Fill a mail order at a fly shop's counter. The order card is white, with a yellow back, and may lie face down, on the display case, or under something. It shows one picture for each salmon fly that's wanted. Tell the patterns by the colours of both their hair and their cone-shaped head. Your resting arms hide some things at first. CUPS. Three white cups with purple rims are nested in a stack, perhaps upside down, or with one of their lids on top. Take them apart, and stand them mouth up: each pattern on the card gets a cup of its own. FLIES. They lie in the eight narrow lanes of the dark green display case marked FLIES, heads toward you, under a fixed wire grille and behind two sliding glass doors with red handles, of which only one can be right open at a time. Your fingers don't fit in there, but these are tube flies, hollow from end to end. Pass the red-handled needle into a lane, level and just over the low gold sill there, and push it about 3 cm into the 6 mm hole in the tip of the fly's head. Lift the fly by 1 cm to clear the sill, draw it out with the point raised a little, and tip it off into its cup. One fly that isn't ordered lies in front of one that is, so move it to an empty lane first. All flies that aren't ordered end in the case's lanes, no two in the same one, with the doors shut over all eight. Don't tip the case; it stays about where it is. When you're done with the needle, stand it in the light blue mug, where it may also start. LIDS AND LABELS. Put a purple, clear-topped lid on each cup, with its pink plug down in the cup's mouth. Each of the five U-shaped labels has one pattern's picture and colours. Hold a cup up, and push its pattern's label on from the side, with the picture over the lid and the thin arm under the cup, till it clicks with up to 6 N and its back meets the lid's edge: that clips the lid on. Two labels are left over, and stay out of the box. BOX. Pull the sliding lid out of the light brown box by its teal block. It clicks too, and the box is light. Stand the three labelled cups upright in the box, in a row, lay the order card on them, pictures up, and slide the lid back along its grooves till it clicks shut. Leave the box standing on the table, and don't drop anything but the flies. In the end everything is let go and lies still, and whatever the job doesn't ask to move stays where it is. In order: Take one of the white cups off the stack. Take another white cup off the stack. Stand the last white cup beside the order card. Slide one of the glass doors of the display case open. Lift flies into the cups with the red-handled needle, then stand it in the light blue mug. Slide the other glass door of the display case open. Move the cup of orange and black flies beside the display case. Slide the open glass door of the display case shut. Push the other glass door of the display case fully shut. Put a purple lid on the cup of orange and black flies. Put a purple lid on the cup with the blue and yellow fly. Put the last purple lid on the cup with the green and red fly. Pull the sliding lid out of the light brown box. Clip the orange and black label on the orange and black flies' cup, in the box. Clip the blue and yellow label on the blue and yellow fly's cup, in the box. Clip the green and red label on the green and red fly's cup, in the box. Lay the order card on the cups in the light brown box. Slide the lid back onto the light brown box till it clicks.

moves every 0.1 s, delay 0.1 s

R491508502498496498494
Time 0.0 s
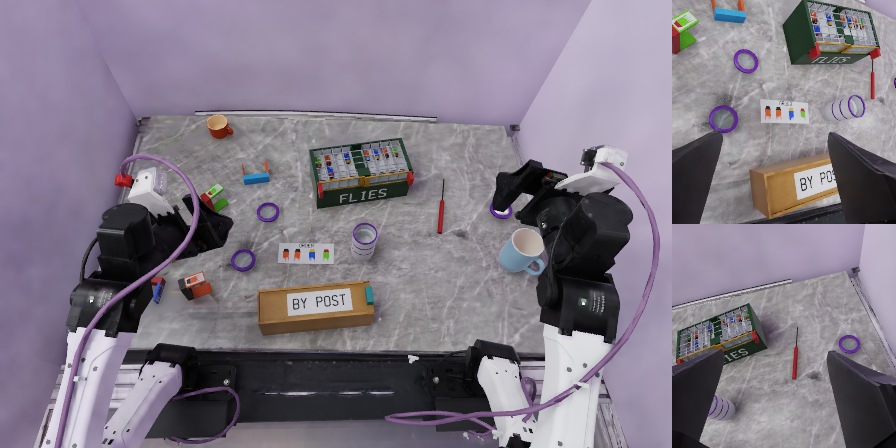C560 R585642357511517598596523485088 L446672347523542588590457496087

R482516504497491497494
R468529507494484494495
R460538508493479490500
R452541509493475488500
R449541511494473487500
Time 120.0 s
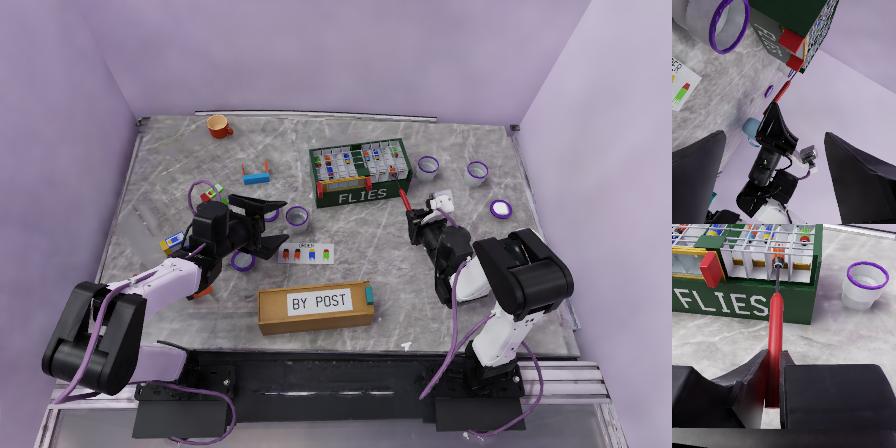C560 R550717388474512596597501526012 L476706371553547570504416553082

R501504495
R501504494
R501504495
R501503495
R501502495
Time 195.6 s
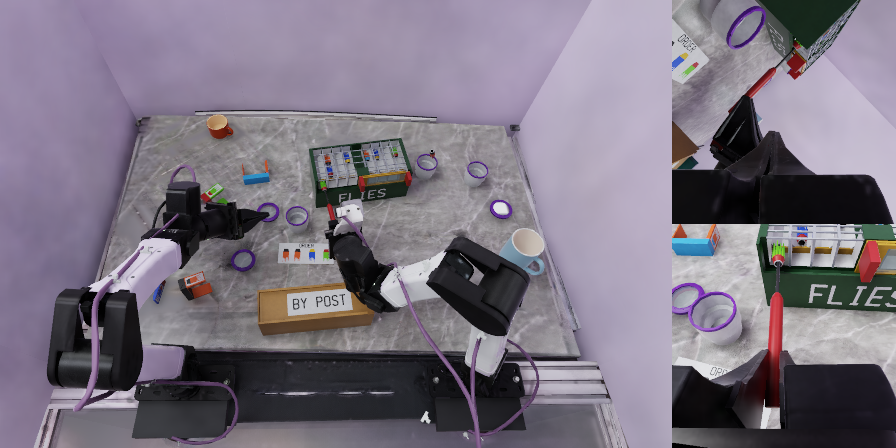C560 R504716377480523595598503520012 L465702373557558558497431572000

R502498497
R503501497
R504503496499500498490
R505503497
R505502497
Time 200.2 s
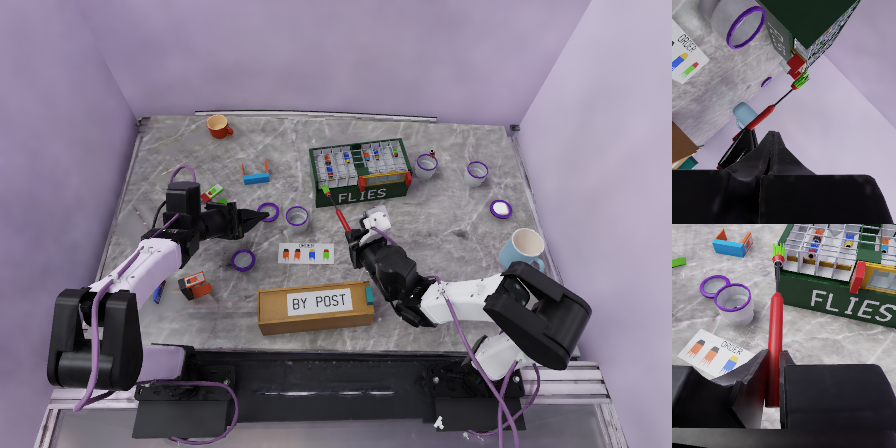C560 R512707367459517589591503542012 L465702373557558558497431572000

R496500500501483499490
R496500500501483499490
R495499500501483500490
R495498499502483500490
R495499498502482500490
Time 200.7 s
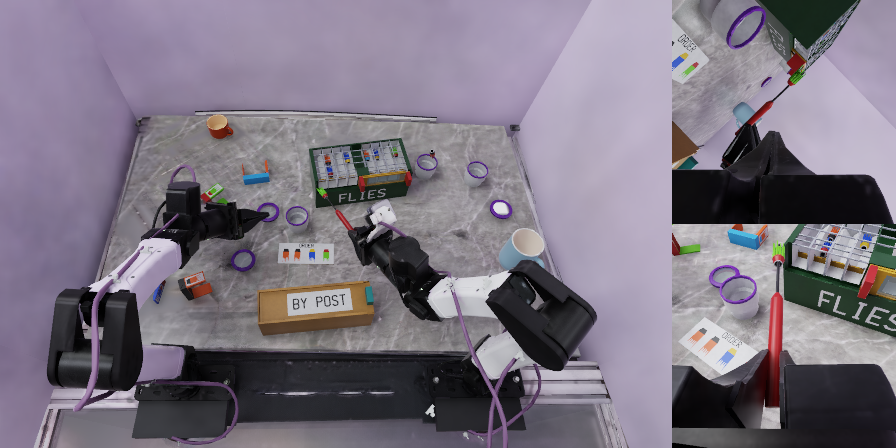C560 R513709369446518582584502554012 L465702373557558558497431572000

R495500498502482500490
R495501499502482500490
R495504498501482500490
R495507498501482499490
R495510498500482499490
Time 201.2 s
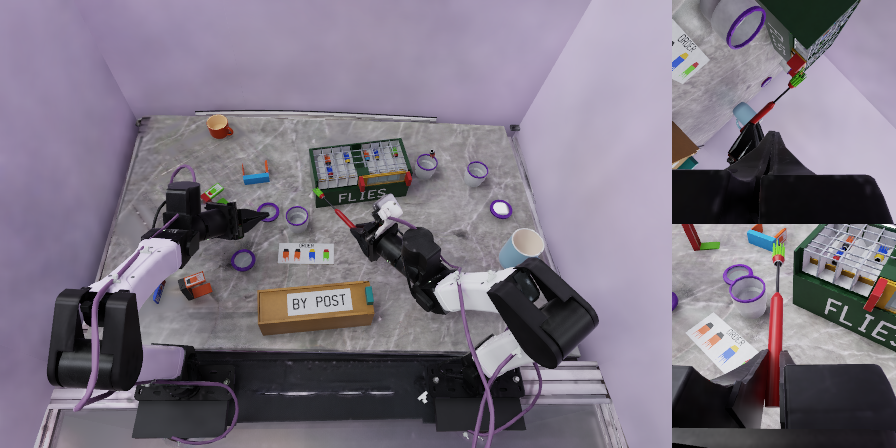C560 R514708370436517575576502565012 L465702373557558558497431572000

R495510498501482499490
R495508498501482500490
R495507499502482500490
R495506500502482500490
R495505501503482500490
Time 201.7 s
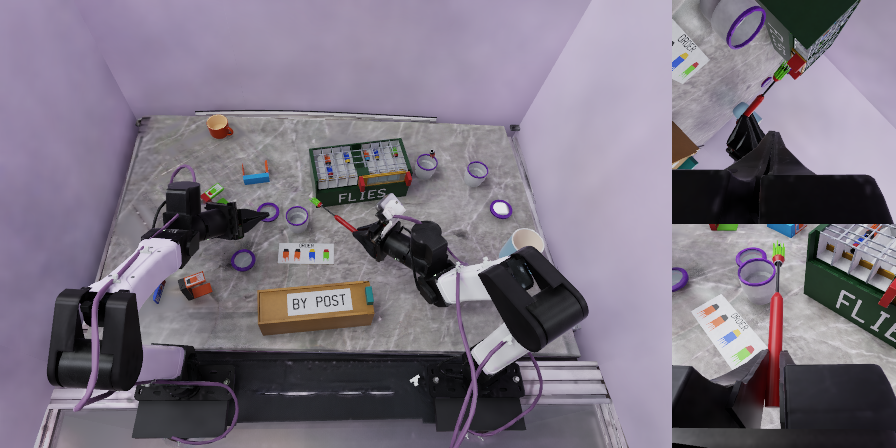C560 R516713370427520565567503575012 L465702373557558558497431572000

R494503502503482501490
R494500504504483502490
R494499504504484502490
R494500503504485501490
R495501502504485501490
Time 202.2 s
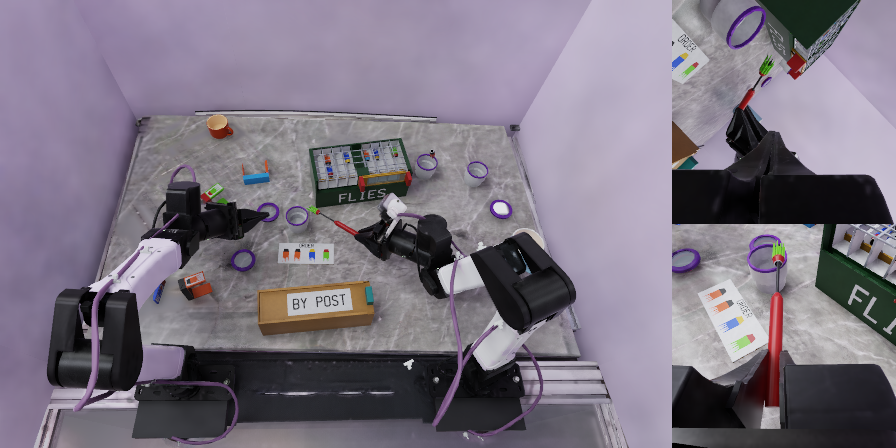C560 R517717370418521554555504583011 L465702373557558558497431572000

R495500502504487501490
R496499502503490501490
R495497502503492501490
R495495502503494501490
R496496503503495501490
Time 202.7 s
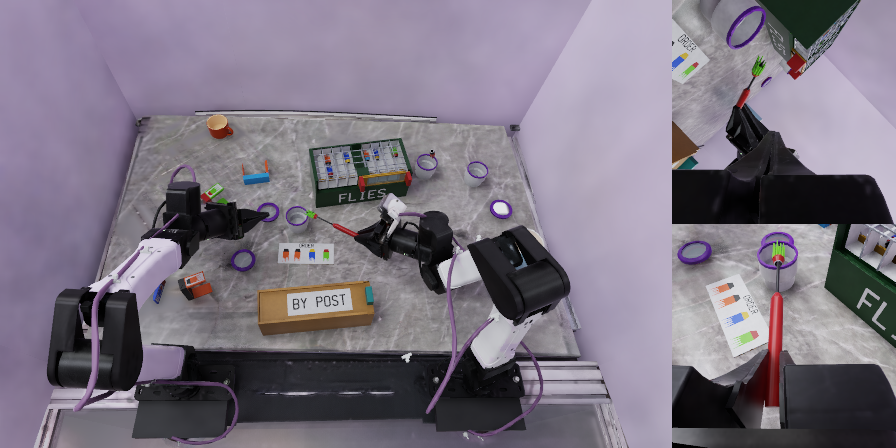C560 R516718370415520548549503587011 L465702373557558558497431572000

R497497503502495501490
R497498503502496501490
R499499502
hold
hold
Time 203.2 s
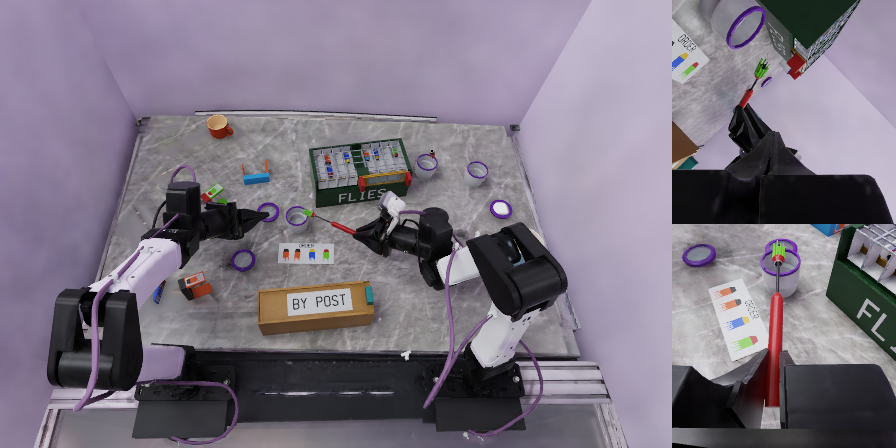C560 R515717371412518544545501589012 L465702373557558558497431572000

hold
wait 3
R500500500499501499490
R499501500498500497490
R499501500498500495490
R499501500497500494490
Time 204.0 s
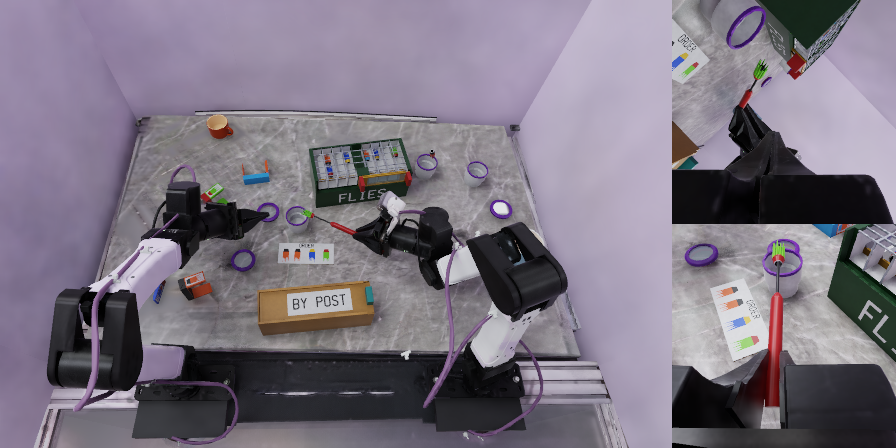C560 R515718371412519544545501589012 L465702373557558558497431572000

R499501498497501494490
R500500499497501493490
R501502498496502493490
R500502498496501492490
R499502497496501492490
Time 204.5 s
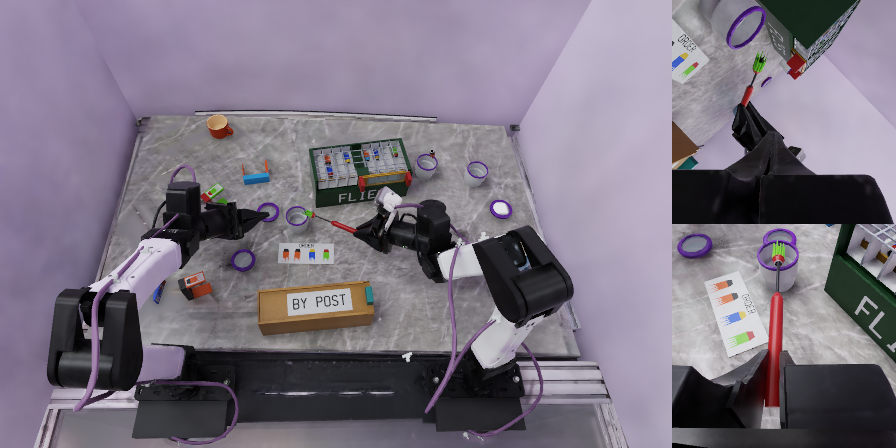C560 R516718372414526544546500589012 L465702373557558558497431572000

R499503496496500492490
R499503495496500494490
R499503495497500495490
R499502494498501497490
R498499495
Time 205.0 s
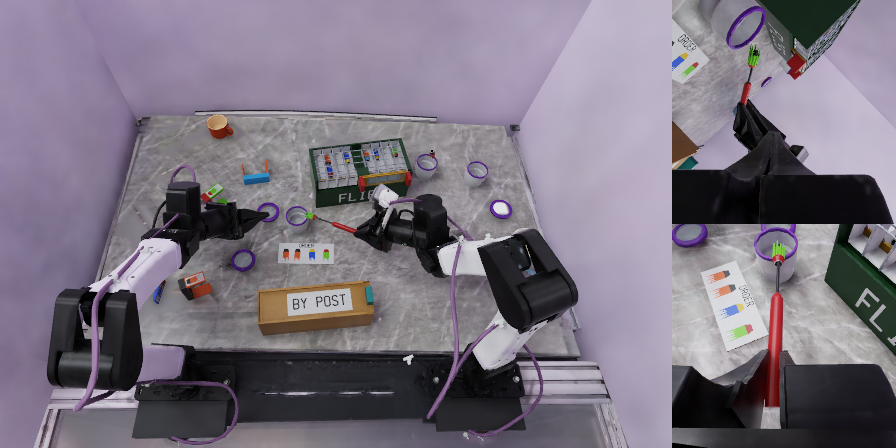C560 R516719373415532543546501589012 L465702373557558558497431572000

R498497496
R498497496
R500499498
R501502498
R501503499
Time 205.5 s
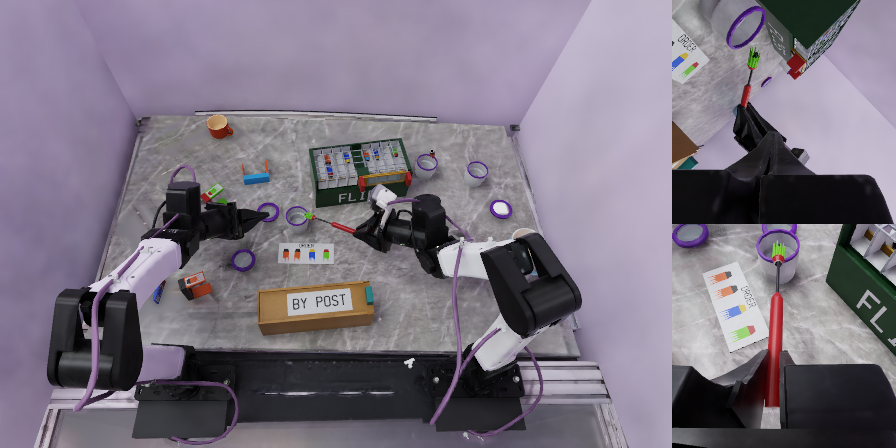C560 R515718372416532544546500589012 L465702373557558558497431572000

R500502499
R500502498
R500502499
R500502499
R500502499
R500502499
R500502499
R500502499
R500502499
R500502499
R500502499
R500502499
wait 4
R500500499
R499500499499499499490
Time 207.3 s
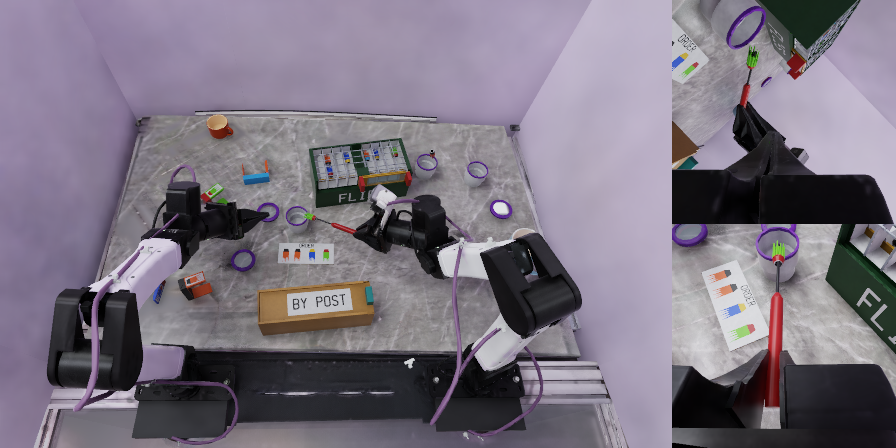C560 R515718372416533544546500589012 L465702373557558558497431572000

R499499499498499498490
R499498500498499497490
R499497500498500497490
R498493503
R498489505501500497490
R498489506501500497490
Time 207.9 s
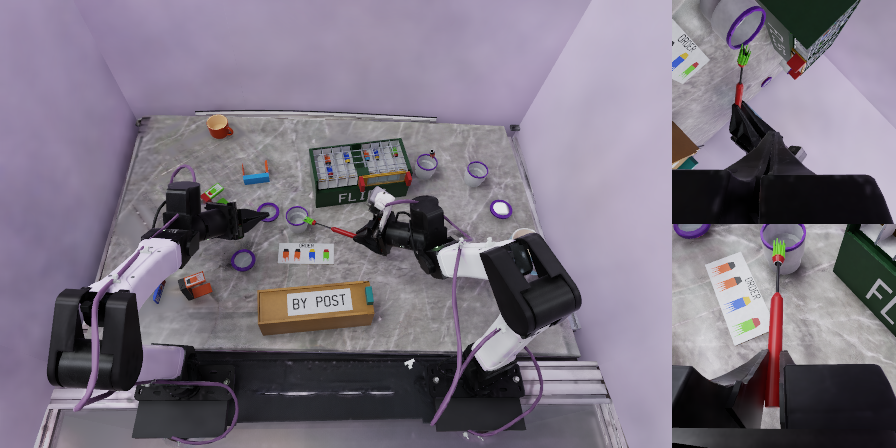C560 R515720370417536542546502589012 L465702373557558558497431572000

R499488506501500496490
R499489505501501496490
R499489505501501496490
R499489505500501496490
R500489505500501496490
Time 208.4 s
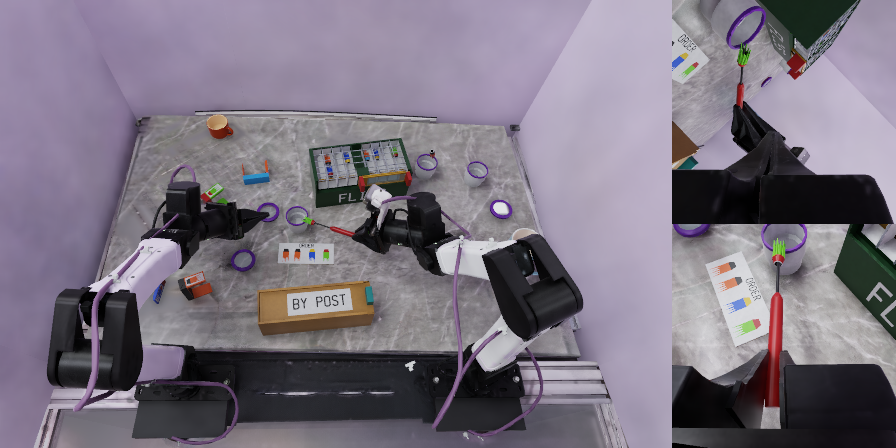C560 R514719371417539541545502589012 L465702373557558558497431572000

R500489505500501496490
R501489505500501496490
R500489505500501496490
R500489505500501496490
R500489504501501496490
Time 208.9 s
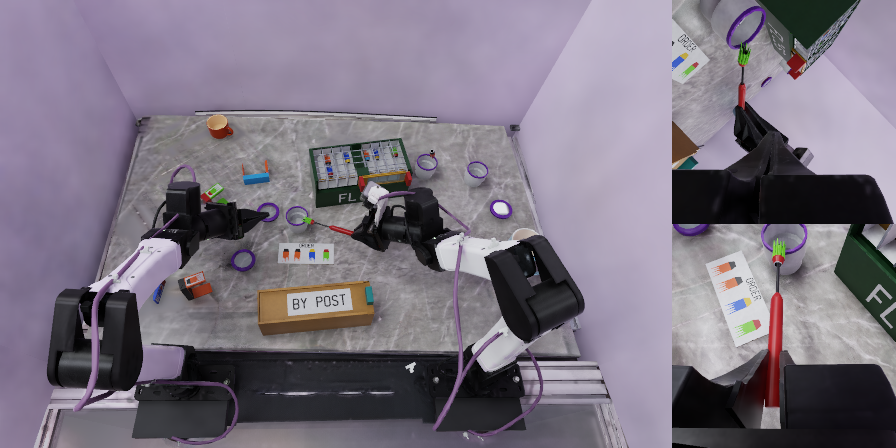C560 R514718371418541540545502589012 L465702373557558558497431572000

R501489504501501496490
R501489504500501496490
R501489504500501496490
R501489504500501495490
R501488504500502495490
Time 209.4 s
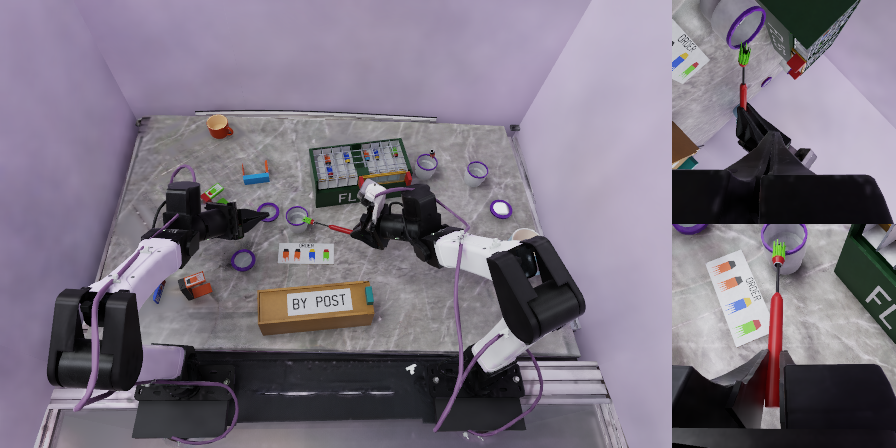C560 R513717371419544539545502589012 L465702373557558558497431572000

R501489504500502495490
R501489504500502495490
R501489504500501495490
R502489504500501495490
R502489503500501495490
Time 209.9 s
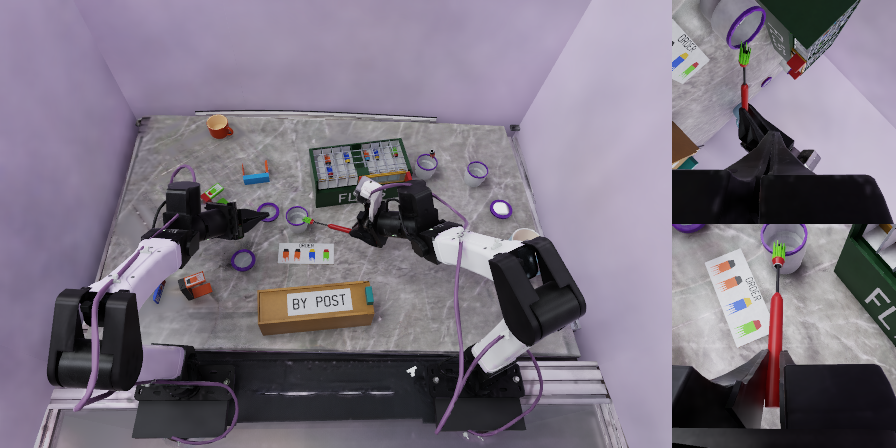C560 R512716372421548539545502589012 L465702373557558558497431572000

R502489503500501495490
R502489503500501495490
R502489503500502495490
R502489503500502495490
R502489502500502495490
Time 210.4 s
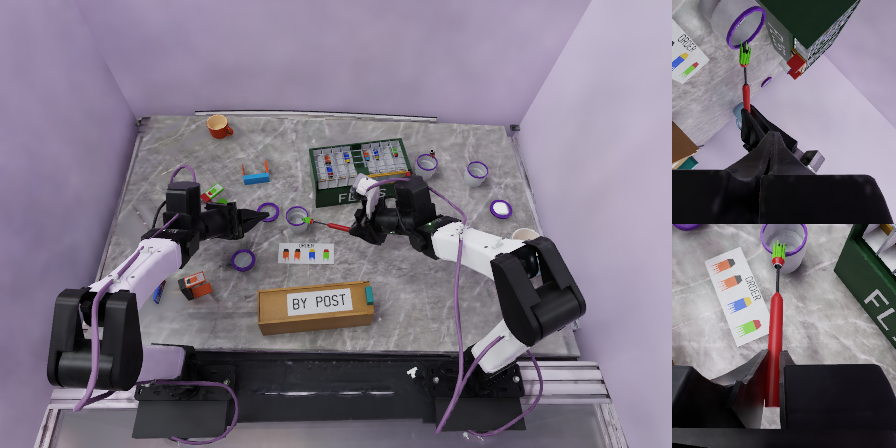C560 R512715372423551538545501589012 L465702373557558558497431572000

R503489503499501495490
R503489503499501495490
R503488502499501495490
R502489502500501495490
R502489502500501495490
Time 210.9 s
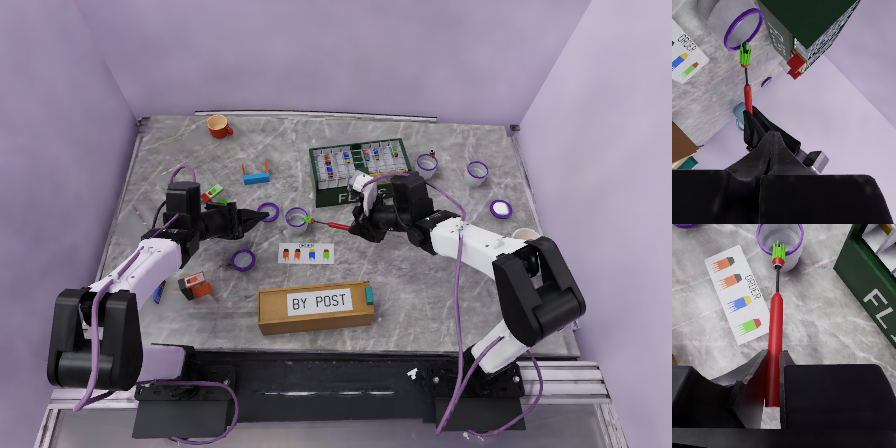C560 R512714372425554537545502589012 L465702373557558558497431572000

R501488503500501494490
R501488503499501494490
R501487503499501494490
R500488503499501494490
R500489504499501493490
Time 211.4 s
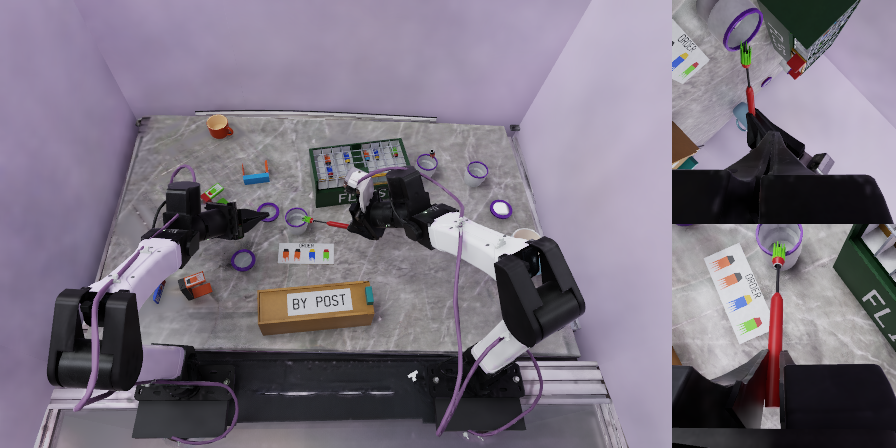C560 R511712373427558536545501589012 L465702373557558558497431572000

R499489504499500493490
R499490505498500493490
R500492504498501493490
R500493503498501492490
R499492502498501492490
